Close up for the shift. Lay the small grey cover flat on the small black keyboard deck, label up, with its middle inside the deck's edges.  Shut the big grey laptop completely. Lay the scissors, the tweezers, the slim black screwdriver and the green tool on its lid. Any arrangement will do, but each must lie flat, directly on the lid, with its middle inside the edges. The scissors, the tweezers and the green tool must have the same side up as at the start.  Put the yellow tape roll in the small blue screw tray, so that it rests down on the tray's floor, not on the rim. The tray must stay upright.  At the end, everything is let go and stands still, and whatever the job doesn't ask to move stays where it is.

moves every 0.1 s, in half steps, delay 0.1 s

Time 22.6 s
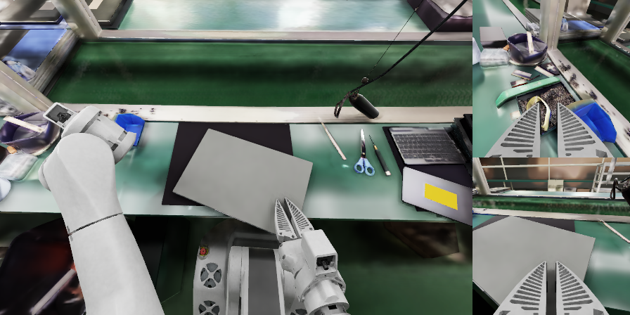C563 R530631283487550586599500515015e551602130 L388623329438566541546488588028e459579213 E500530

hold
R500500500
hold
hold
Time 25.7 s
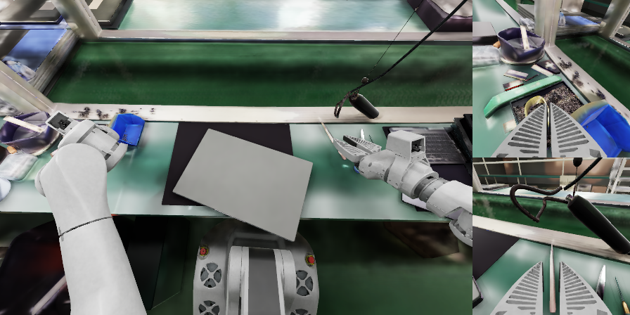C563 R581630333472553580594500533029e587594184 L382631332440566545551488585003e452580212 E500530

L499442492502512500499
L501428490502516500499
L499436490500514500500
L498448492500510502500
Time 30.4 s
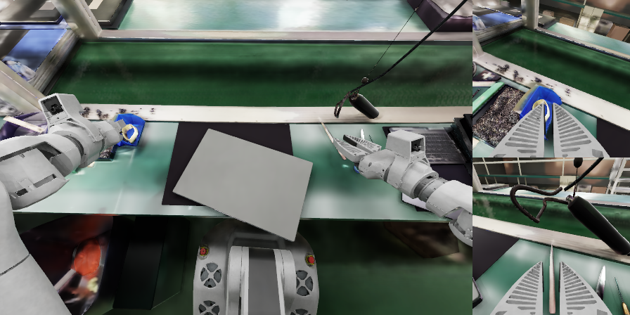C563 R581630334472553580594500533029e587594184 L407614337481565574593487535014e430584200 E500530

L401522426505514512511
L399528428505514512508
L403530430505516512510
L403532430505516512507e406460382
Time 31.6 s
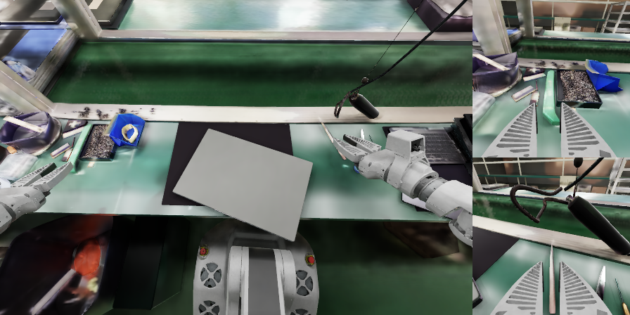C563 R581630334472553580594500533029e587594184 L363630311495553584600499506042e395572159 E500530

hold
hold
hold
hold
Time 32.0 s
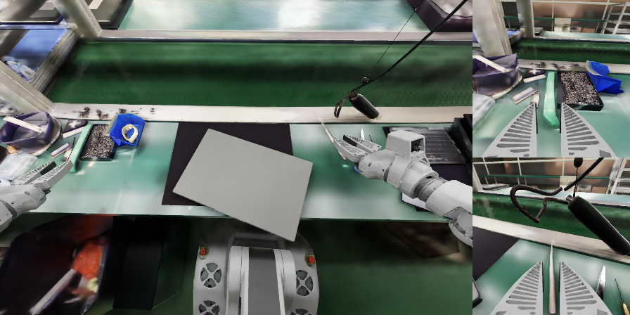C563 R581630334472553580594500533029e587594184 L363629312495553585600500506043e395572160 E500530

hold
hold
L502508504
L504516508
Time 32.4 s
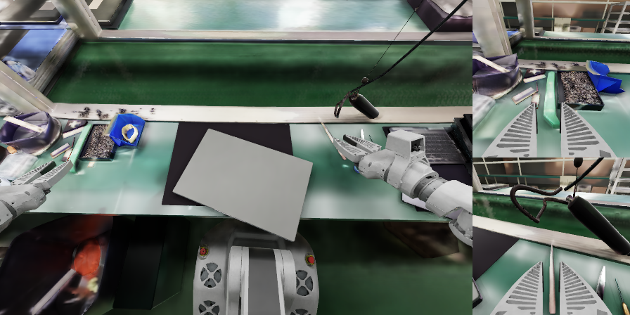C563 R581630334472553580594500533029e587594184 L363630312495553585600500506043e395573160 E500530

L505524510
L503528512502498498500
L501524510
L500518506
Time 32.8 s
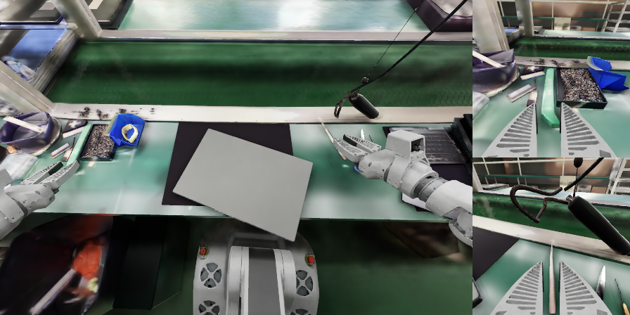C563 R581630334472553580594500533029e587594184 L364634314495553585600500506043e396574162 E500530

L500508504
hold
L500500502500500500468
L500502502500500500468
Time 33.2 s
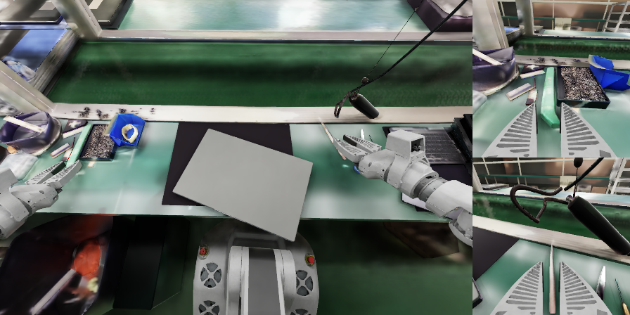C563 R581630334472553580594500533029e587594184 L364636314494552585600499507034e397574163 E500530

L500502500500500500485
L500500500500500500488
L500500500500500500488
L500500500498500500488
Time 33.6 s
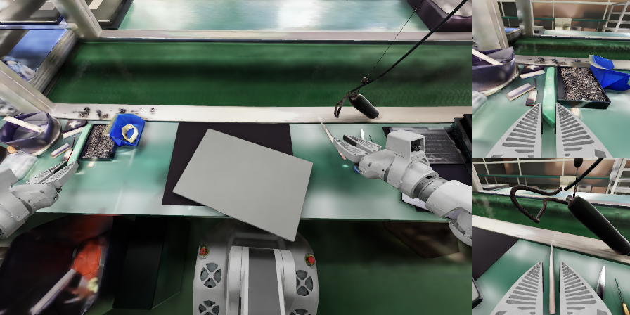C563 R581630334472553580594500533029e587594184 L364636315494552585600500507023e397574163 E500530

L499482482
L498462466
L498438444
L501426428
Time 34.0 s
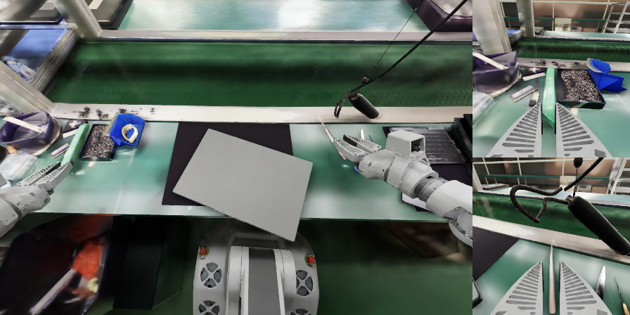C563 R581630334472553580594500533029e587594184 L363630310494552585600500507023e396573158 E500530

L538440433498506500490
L577462447498510500490
L604488471498512500490
L616502489500514498490
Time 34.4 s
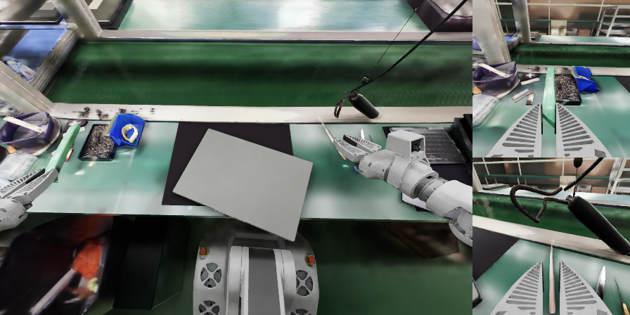C563 R581630334472553580594500533029e587594184 L372617300497552585600501503023e395573146 E500530

L622506498500516498490
L618504501500516498490
L620502500500514498490
L618502501500514498490e520526505
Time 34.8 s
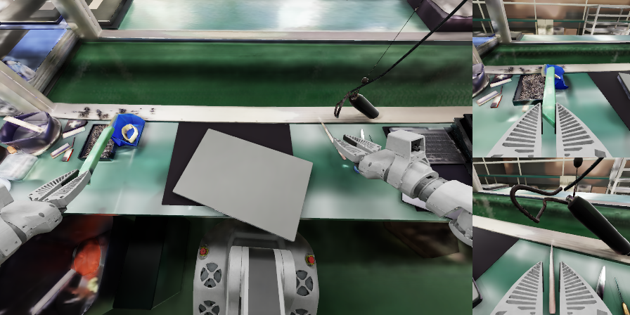C563 R581630334472553580594500533029e587594184 L395618299507553585600500492023e398576144 E500530

L620502502500516498490
L617498505502514500490
L613496505502514500490
L612498503500514500490
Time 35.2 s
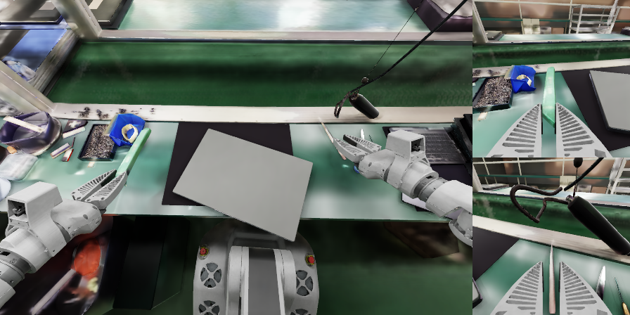C563 R581630334472553580594500533029e587594184 L420620300516553583598499481023e401581146 E500530

L610498503500514500490
L615496505502514500490
L615494505502514500490
L613494505502514500490
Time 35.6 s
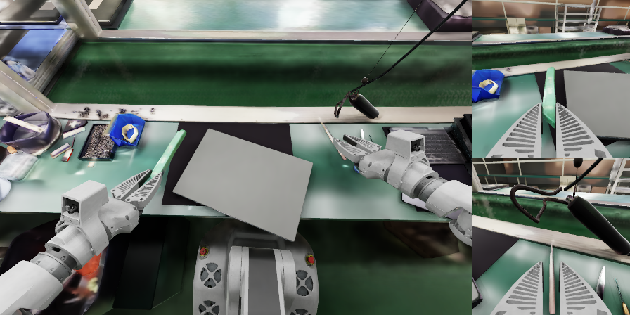C563 R581630334472553580594500533030e587594184 L444621300525553581596499471023e404584151 E500530

L597504506502512500490
L585514507502510500490
L545524507
L512530505
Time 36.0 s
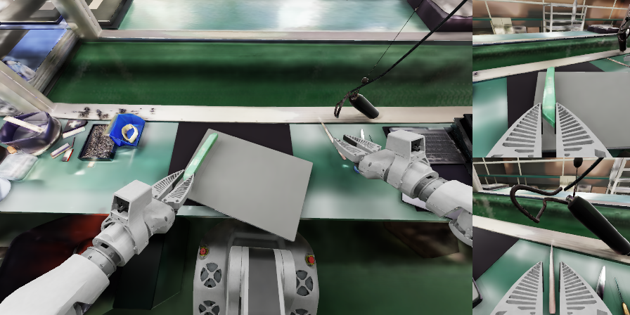C563 R581630334472553580594500533030e587594184 L464624300532552579593499463023e407587156 E500530

L498530502
L500528498
L498514498500500500520
L498506498500500500520
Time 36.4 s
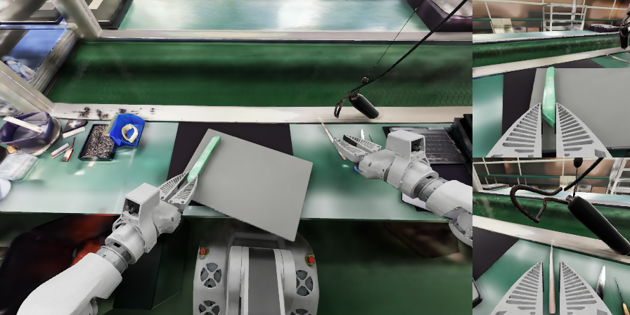C563 R581630334472553580594500533030e587594184 L464629301532552579593500463025e408587155 E500530

L498500498500500500516
hold
hold
hold
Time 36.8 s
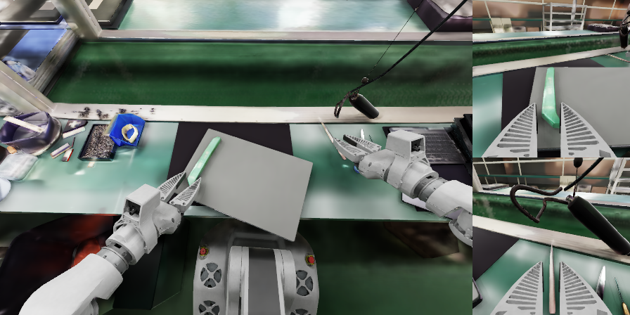C563 R581630334472553580594500533030e587594184 L464629300532552579593500463042e408587155 E500530

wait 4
R500508504498498498500 L500480496
R498516506 L498460494
R501522510 L481444489500488500500
R499528510 L463438486500476500500
R499524508 L459454485500468498500
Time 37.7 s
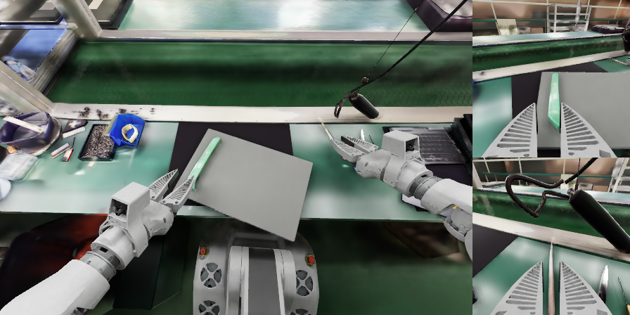C563 R581634335472554580594499534030e586593185 L460621299526552581595501469042e409589154 E500530

R498518506 L457468487500464498500
R500508504 L467478488500470498500
L478482493500478498500e536520506
R500500502500498500470 L488490499500488498500e506502506
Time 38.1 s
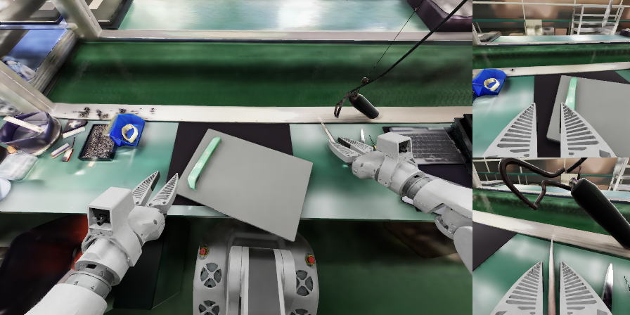C563 R581637336472554580594500534030e585593186 L451615296508553585600501491042e420596153 E500530

R500502502500498500470 L498494500
R500500502500500498490
R500500500500500498492
R500500500500500500492
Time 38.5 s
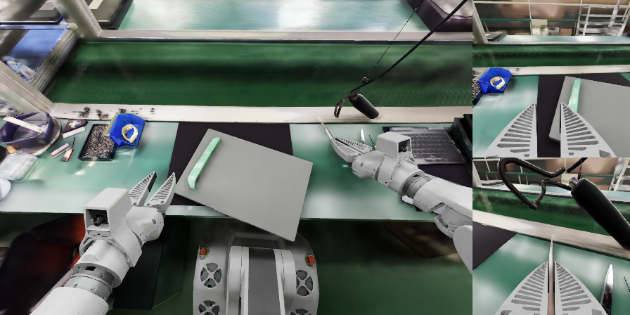C563 R581637336472554580594499534008e585593187 L450615296505553585600500494042e421597154 E500530

R500500500500500500492
hold
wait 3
R499480486
R498460472
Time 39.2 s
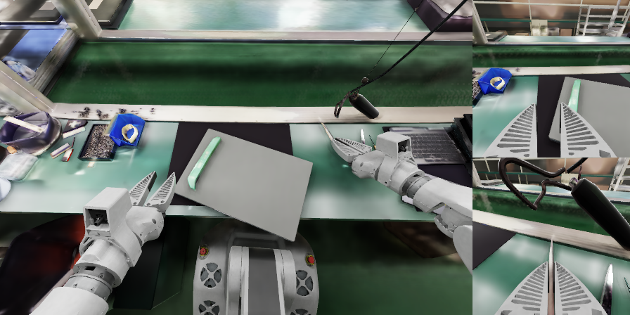C563 R581636336472554580594499534008e586593186 L450614296505553585600500494042e421597154 E500530

R487442453
R472432438
R436454444500498502492
R407480456
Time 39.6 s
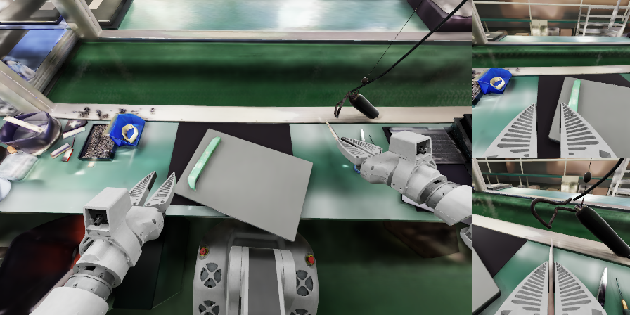C563 R577624328472553580594498534008e586596181 L450614296505553585600500494042e421597154 E500530

R387498463498496502492
R390500469
R390502471500498500492
R388500471500496500492
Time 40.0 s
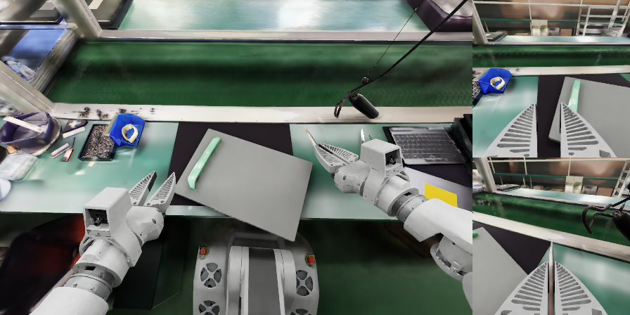C563 R556622321471553579593498536008e577599176 L450614296505553585600500494042e421597154 E500530

R390500471
R394498473
R390500471498498502492
R390500471
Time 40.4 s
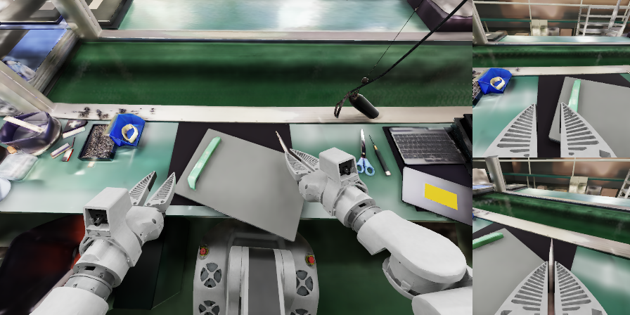C563 R534622316469554579593498538008e566601173 L450614296505553585600500494042e421597154 E500530

R390498473500498502492
R388498471500496502492
R390500471
R394502473
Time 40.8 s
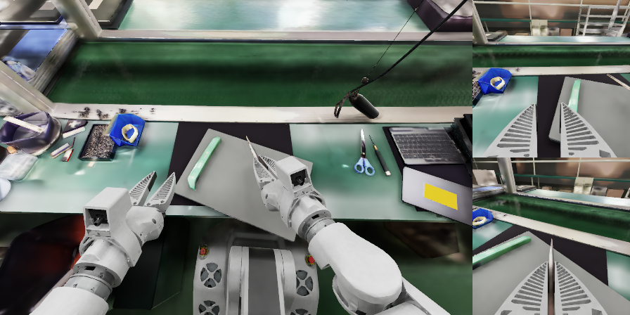C563 R511621310468553578592498539008e554600169 L450614296505553585600500494042e421597154 E500530

R408514476498498500492
R421526479
R457536489
R484540493
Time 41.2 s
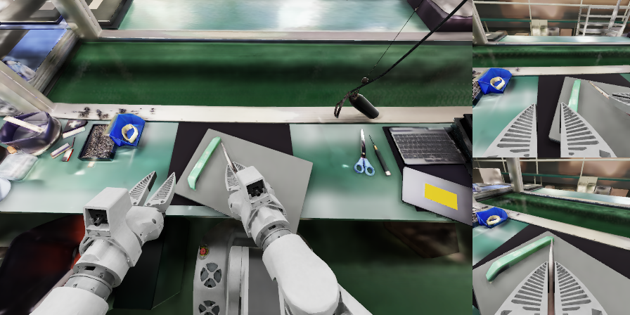C563 R494624306467554578591498540008e546599166 L450614296505553585600500494042e421597154 E500530

R500536498
R502530498e518508495
R502518498500500500516e518506499
R502508498500498500516
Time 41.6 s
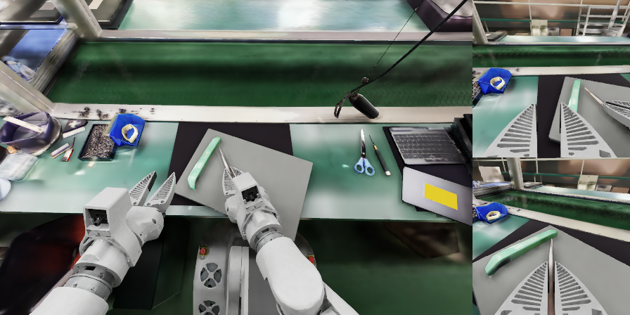C563 R493630306467554578592498540009e546599164 L450614296505553585600500494042e421597154 E500530

R500502498500498500514
R496500498
R496500498
R496500496
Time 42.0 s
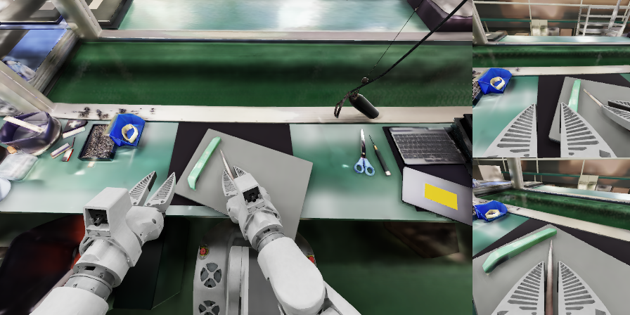C563 R494631306467554578591498541023e548600164 L450614296505553585600500494042e421597154 E500530

R496500498
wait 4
R502478496
R503458492
R538450494500508502505
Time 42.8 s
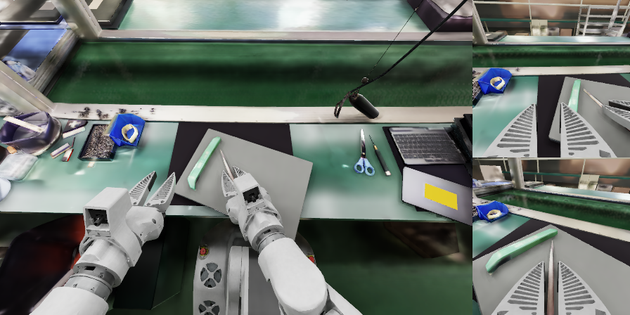C563 R494628305467554577591498541023e548600164 L450614296505553585600500494042e421597154 E500530

R572454493500514502505
R604480495500518500509
R618500497500520498507
R626510496500522498511
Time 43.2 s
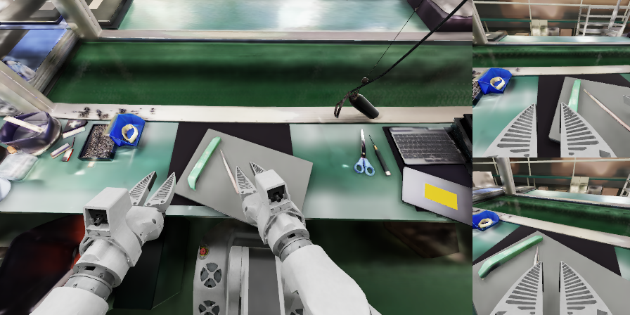C563 R507621304472553580594499533032e548600163 L450614296505553585600500494042e421597154 E500530

R626510496500522498508
R628510496498522498511
R626510496498522498507
R624508496500522500510
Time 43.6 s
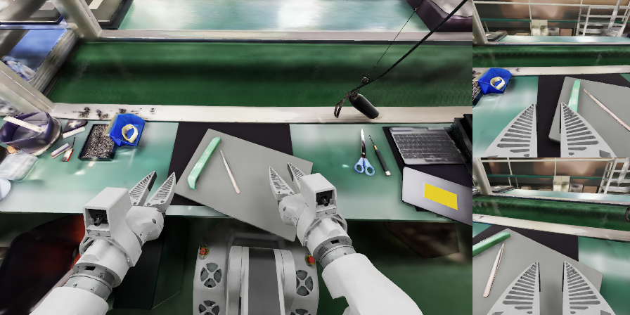C563 R532621304484553583598499519045e552602159 L450614296505553585600500494042e421597154 E500530

R624510496500522500508
R622508496500522498511
R620506496500520498508
R624504496500522500510
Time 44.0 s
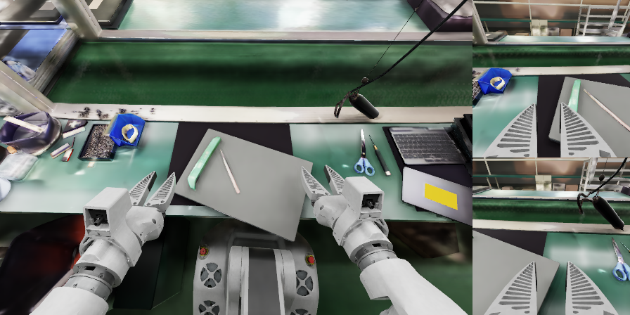C563 R556623303497554584600499504057e554603157 L450614296505553585600500494042e421597154 E500530

R622504496500522500507
R618504497500520500511
R618504497500520500508
R611512507500520500509
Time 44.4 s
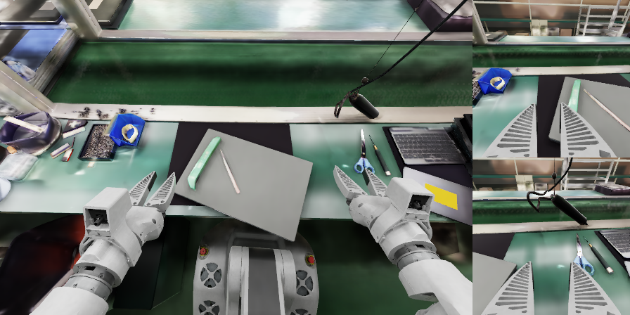C563 R581624303510554584599499489070e557603158 L450614296505553585600500494042e421597154 E500530

R601520518500520500506
R564528528502516500500
R530532534502512500500
R513522519500508500500
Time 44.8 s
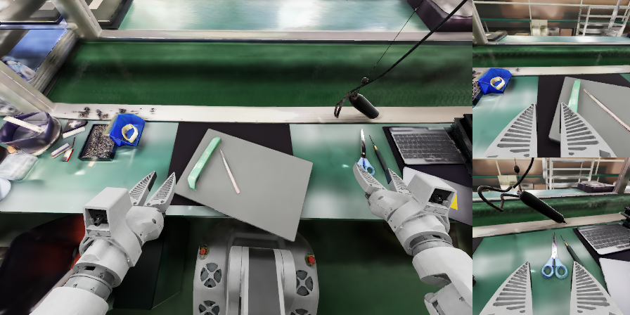C563 R596628307519553582597500478077e557603162 L450614296505553585600500494042e421597154 E500530

R510504505
R510498499e508502501
R512500497e510502499
R508502498
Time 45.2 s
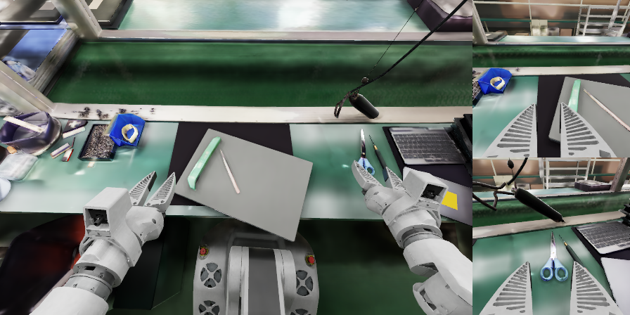C563 R597630308521553582597500475077e556602163 L450614296505553585600500494042e421597154 E500530

R504502498
R504502498
hold
hold
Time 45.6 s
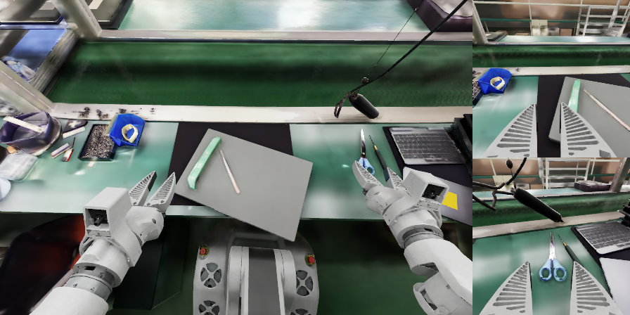C563 R598630308521553582597500475077e557602163 L450614296505553585600500494042e421597154 E500530

R504508504
R506516508500498500500
R507524510
R507526510
R502524508
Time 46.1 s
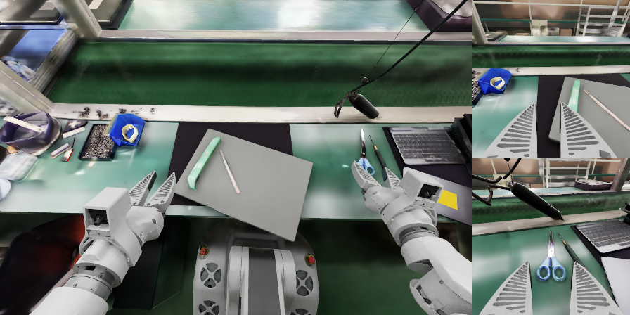C563 R599634310521553582597499476077e558603163 L450614296505553585600500494042e421597154 E500530

R502518506
R500510502
hold
R500500502500498500462
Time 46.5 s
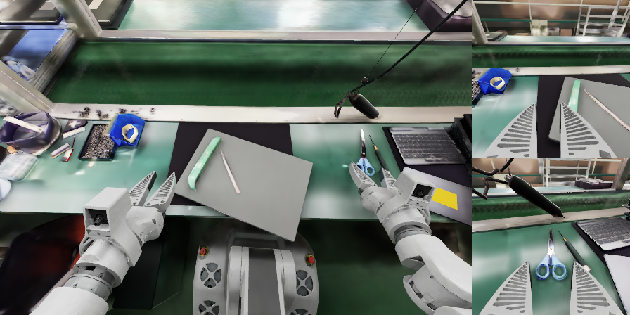C563 R599636311521553582597499476077e558603163 L450614296505553585600500494042e421597154 E500530

R500500502500498500462
R500500502500498500481
R500500502500500500484
R500500502500500502484
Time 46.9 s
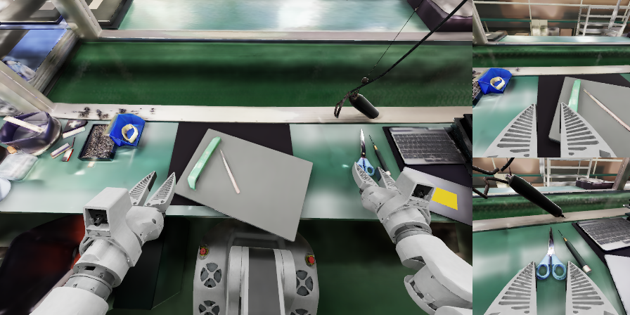C563 R599637311520553582597499477057e559603163 L450614296505553585600500494042e421597154 E500530

R500500500500500502484
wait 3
R499478484
R498456470
R479434451500496500490
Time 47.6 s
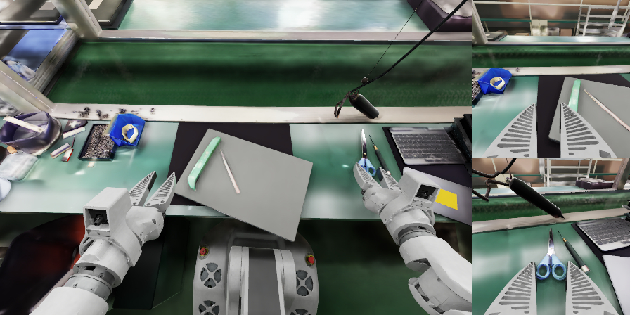C563 R599634309520553582597500477057e559603163 L450614296505553585600500494042e421597154 E500530

R458426439500494500490
R419452451500486500490
R394480465500480500490
R384498471500478500490
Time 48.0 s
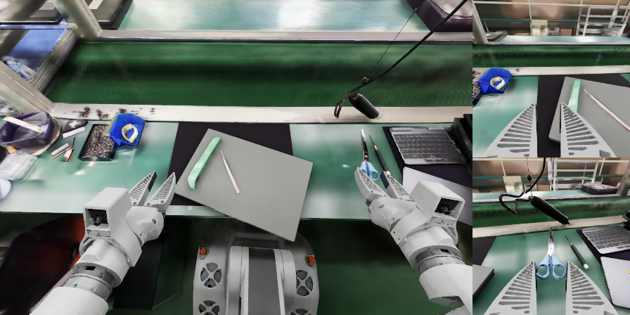C563 R588622300514553583599500484057e557604157 L450614296505553585600500494042e421597154 E500530

R384500473500478500490
R384500473500480500490
R384498473500480498490
R388500475500480498490
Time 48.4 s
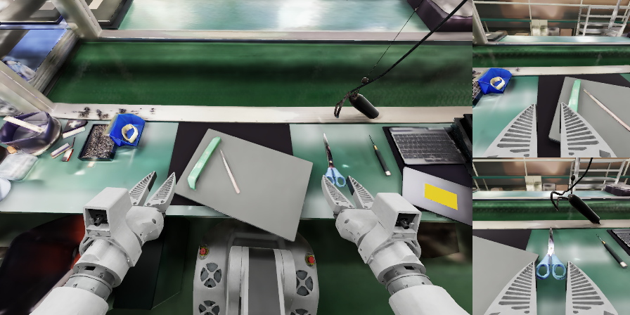C563 R563622295500553585600500499057e556604150 L450614296505553585600500494042e421597154 E500530

R392500477500480498490
R392498477500480498490
R392498477500480498490
R392496477502480500490
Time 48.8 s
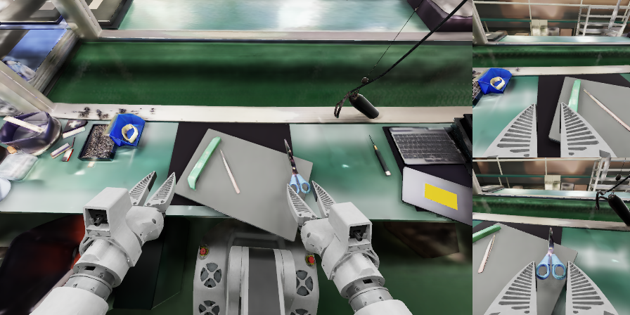C563 R538622290487554583599500515057e555604146 L450614296505553585600500494042e421597154 E500530

R392496479502480500490
R403506482502482498490
R411512486502484498490
R451526493502490498490
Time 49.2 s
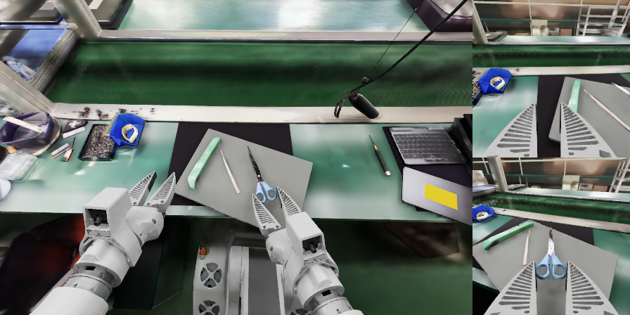C563 R516623285475554581596500530057e554604144 L450614296505553585600500494042e421597154 E500530

R486536501
R498536500
R500528498
R500514496500500500516
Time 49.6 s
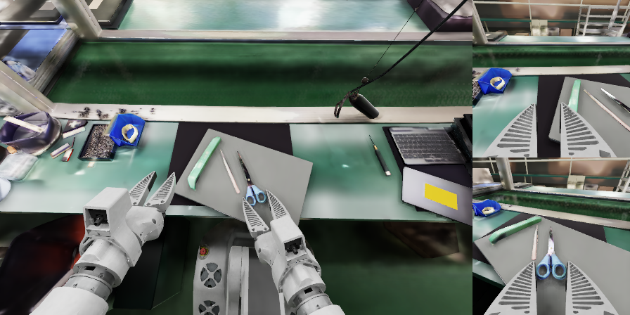C563 R512629285473553580595499532056e556604143 L450614296505553585600500494042e421597154 E500530

R500506496500500500516
R500500498500500500513
hold
hold
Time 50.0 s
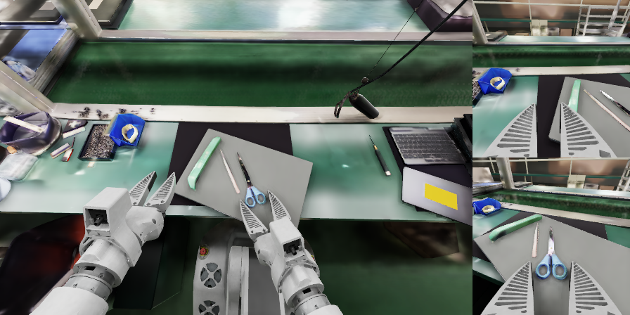C563 R512630285473553580595499532070e556604142 L450614296505553585600500494042e421597154 E500530

hold
R502480496
R504462494
R532450502500502500500
R561448512502504500500
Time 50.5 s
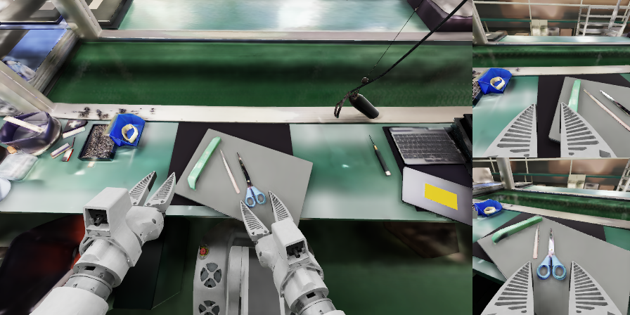C563 R513626284473554580595499532071e556604143 L450614296505553585600500494042e421597154 E500530

R585468521502506500495
R598492526500506500495
R602500528500506500492
R602500530500504500495
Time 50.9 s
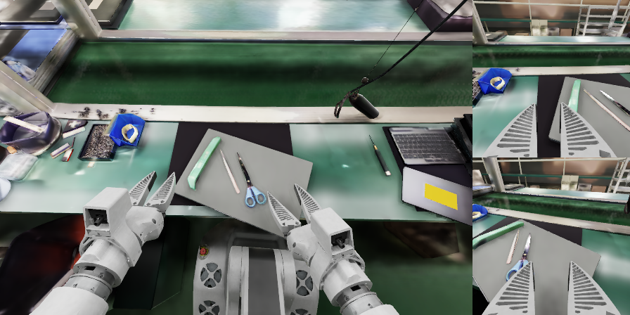C563 R532622288477554581596499528064e561605147 L450614296505553585600500494042e421597154 E500530

R600500530502504500494
R604500532502506500500
R602502530500506500494
R602502530500506500500
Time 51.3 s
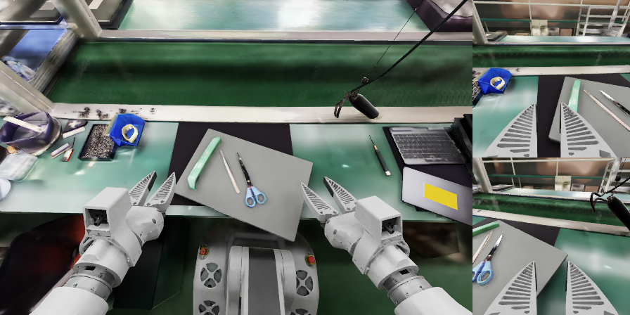C563 R553622294480553582597499524056e570605151 L450614296505553585600500494042e421597154 E500530

R602500532500506500494
R604500532500506500500
R604500532502506500494
R602500532502506500500
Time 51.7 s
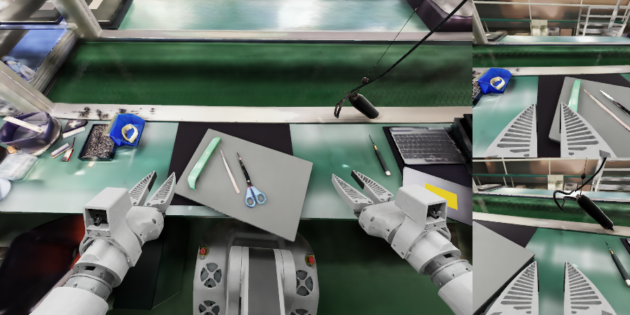C563 R575623300484554583598500519048e579604155 L450614296505553585600500494042e421597154 E500530

R604500532500506500494e556486525
R604498534e558482526
R610498533502506498495
R608498533502508498500
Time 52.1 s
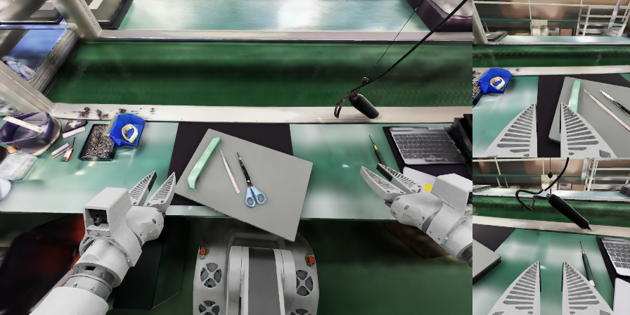C563 R596624306487554583599500515040e589602160 L450614296505553585600500494042e421597154 E500530

R597508540500508498495
R587516549500506500500
R551522547
R519524541502504498500
